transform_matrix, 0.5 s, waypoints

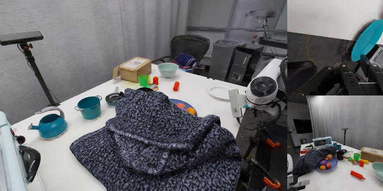R 264 -253 27, -3 -74 -67, 47 -60 64, 28. Camera 297 569 500, 57 -62 -54, -75 -66 -4
matrix: 0.882 0.471 -0.027 0.264 0.300 -0.605 -0.738 -0.253 -0.364 0.642 -0.675 0.027; gripper: 0.028

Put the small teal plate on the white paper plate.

matrix: 0.888 0.459 -0.028 0.270 0.288 -0.602 -0.744 -0.261 -0.358 0.653 -0.667 0.017; gripper: 0.000
